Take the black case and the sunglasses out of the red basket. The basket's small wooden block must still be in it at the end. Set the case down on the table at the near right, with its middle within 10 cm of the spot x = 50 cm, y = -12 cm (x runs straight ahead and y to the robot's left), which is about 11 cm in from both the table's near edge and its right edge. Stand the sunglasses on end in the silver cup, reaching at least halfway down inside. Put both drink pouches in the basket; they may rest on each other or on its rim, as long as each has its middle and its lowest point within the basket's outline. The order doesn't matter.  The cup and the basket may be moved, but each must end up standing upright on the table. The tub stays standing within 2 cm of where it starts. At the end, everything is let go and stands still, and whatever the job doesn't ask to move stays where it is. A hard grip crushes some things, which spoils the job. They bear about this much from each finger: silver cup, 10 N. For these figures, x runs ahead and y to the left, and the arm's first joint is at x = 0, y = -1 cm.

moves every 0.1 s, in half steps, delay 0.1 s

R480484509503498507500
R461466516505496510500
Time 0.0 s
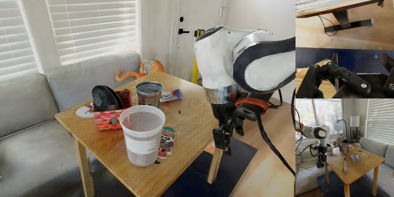C532 R567608355535593489435516426088e646496324

R429440528509494520500
R406418539513492528500
R391402547515488531500
R388396549517486532500
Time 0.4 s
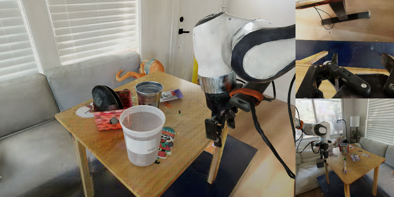C532 R555599359524597494435512425088e646496324

R386396551517486532500
R385398549517486532500
R384398551517486532500
R382400550517486532500
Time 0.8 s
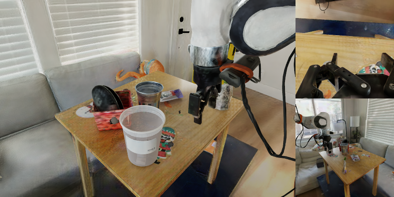C532 R539583366507600503437507423088e646496324

R379402551517486532500
R377404551517486530500
R375406553517486530500
R373406554517486530500
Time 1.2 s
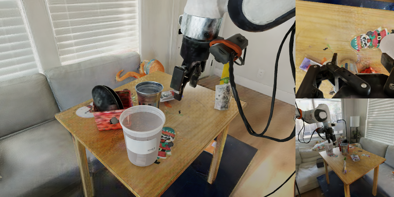C532 R523568372489599512440503420088e644496325

R375410553515486529500
R379412551514486526500
R398426544512488522500
R414440537510490518500
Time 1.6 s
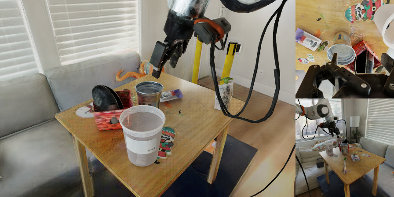C532 R507555379474595517444499417088e639497328

R440462526508492510500
R462478518506494506500
R475488513505496503500
R483490508503496502500
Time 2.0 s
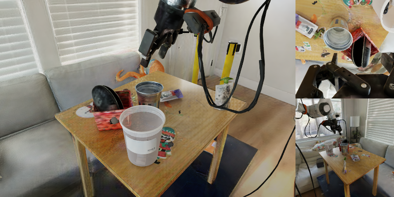C532 R502552381470593518445498416088e636497330

R486492507
R486492507
R487494506
R491496503
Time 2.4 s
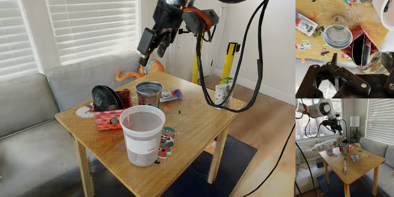C532 R501551382469593519446499416088e635497331

R493498503
hold
hold
hold
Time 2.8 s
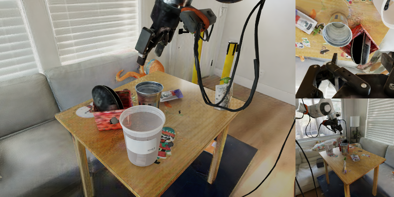C532 R500551382468593519447499415088e634498331

hold
hold
R504500500
R504500500
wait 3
R481512511494496501500
R460522522488494504500
R434532532476488508500
R415538540465486513500
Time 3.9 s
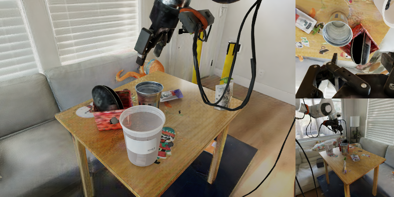C532 R497552384467593515449496414088e632499334

R421532537468488513500
R417530540468486513500
R412528536467486514500
R417524530468486513500
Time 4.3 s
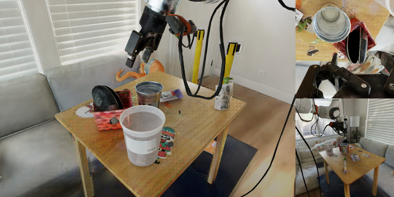C532 R487558390461592498455479413088e623503342

R419524529473488509500
R424522525477488506500
R430518519480490506500
R437514512482492505500
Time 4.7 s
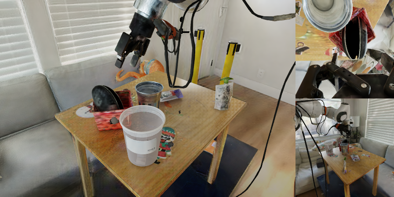C532 R478562396457590487460469414088e614509350

R447510509483492504500
R456506502486494503500
R462502499487494501500
R469502497489494502500
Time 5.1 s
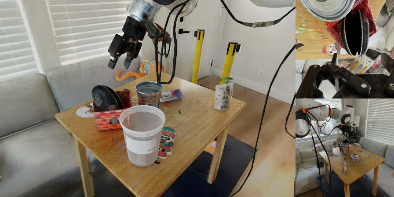C532 R472565399457588482462464414088e608515355

R472502496489494502500
R473504494489496502500
R474504495490496501500
R477502492492496502500
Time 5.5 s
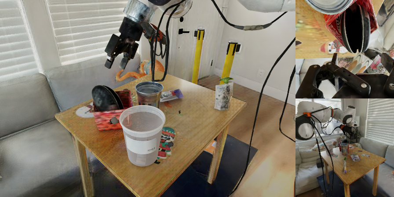C532 R469565401456588480464462415088e605519357

R482500488493496500500
R487500487493496500500
R491498485493496500500
R491498485494496501500
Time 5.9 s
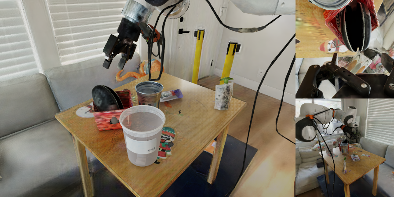C532 R468566401456587479464461415088e603521358

R494498484494498501500
R494500487
R497500491
R497500493
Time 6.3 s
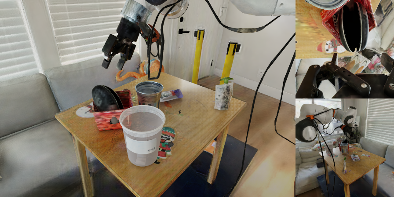C532 R467565400456586477465459416088e603521359

hold
hold
hold
hold
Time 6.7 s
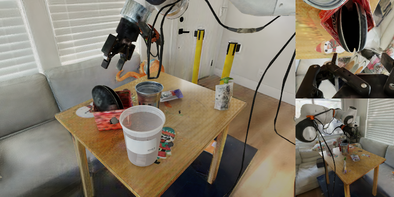C532 R467565399456586476465459416088e602521359

hold
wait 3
R489520498500498500500
R479538491502496501500
R470552488
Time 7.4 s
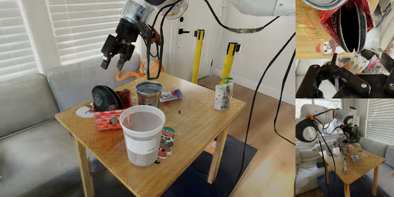C532 R467567398456586475466459416088e602522359

R463556488
R464552489504498505500
R468546494504498505500
R479530499
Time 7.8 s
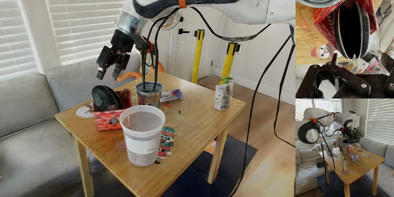C532 R462575395456586474468458415088e599525359

R484524499
R486520500
R486520500
R488518500
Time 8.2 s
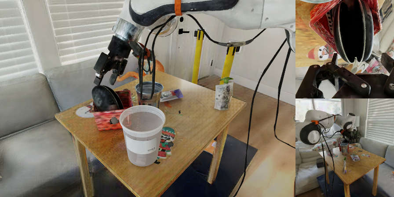C532 R460579395456586474468458415088e597526359

R488518500
R488518500
R488518500
R488520500
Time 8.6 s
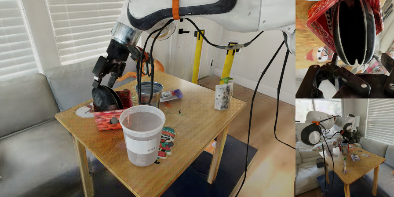C532 R459581394456586474468458415088e597527359

R490514501
R493510503
R495504504
R497502505
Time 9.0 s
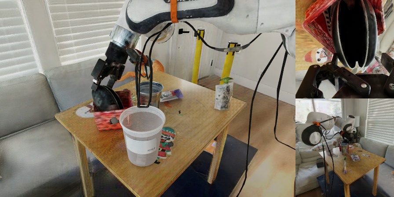C532 R458583393456586474468458415088e596528359

R497502505
R497502505
R500504504
R501504503
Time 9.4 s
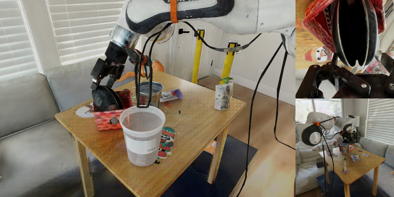C532 R457582394455586475468458415088e596528359

R502504501
hold
hold
hold
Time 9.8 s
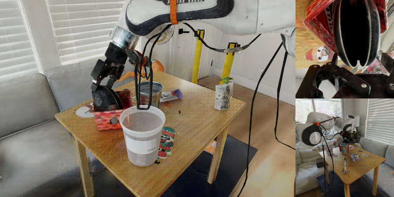C532 R457583394455586476468459414088e596528359

hold
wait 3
R504498500500500500460
R504498500500500500460
R504498500500500500460
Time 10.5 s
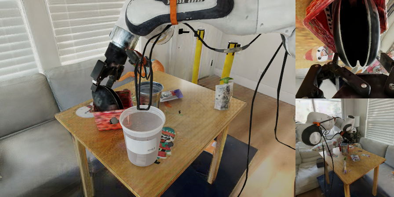C532 R457583394455586476469459414076e596528359

R504496500500500500460
R506496499500500500460
R506498499499500497460
R504500498498500499460
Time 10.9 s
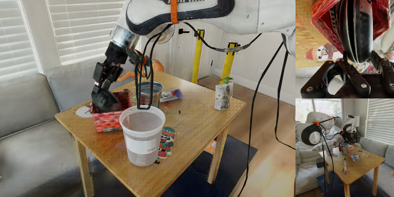C532 R457582394455586476468460414053e596528359

R503500499498500499460
R503500499498500499460
hold
R503476499500502500490
R504452500
R507430500501502503490
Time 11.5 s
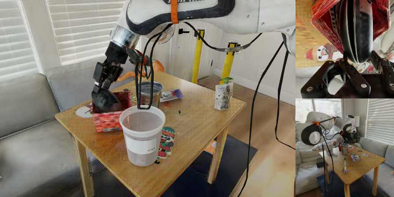C532 R457581394454586476469460414052e597527359

R511414502
R516404505499506502490
R517402506497508501490
R530390510496514500490
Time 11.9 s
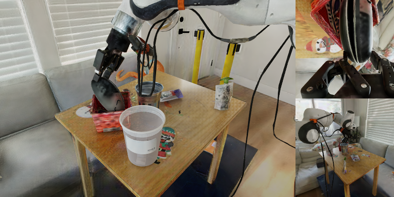C532 R459568395452585478469460414052e600523358

R541378514496516500490
R565382528492522502490
R587392539489528502490
R597426546483530504490
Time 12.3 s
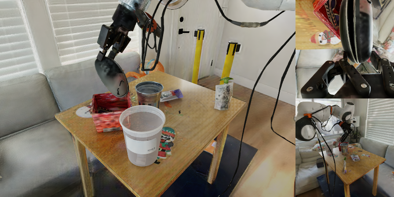C532 R466551399448584481462458418052e606518356

R601458543480528506490
R597480541478528508490
R568494527486522507490
R565500528487522509490
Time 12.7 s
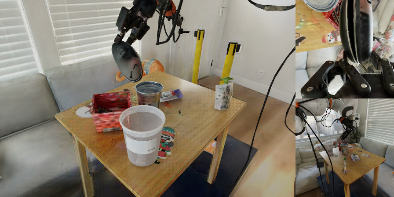C532 R480545407444581481453450427052e616510354

R566500531488522511490
R575500539484524514490
R562496533490518512490
R566498538490518512490
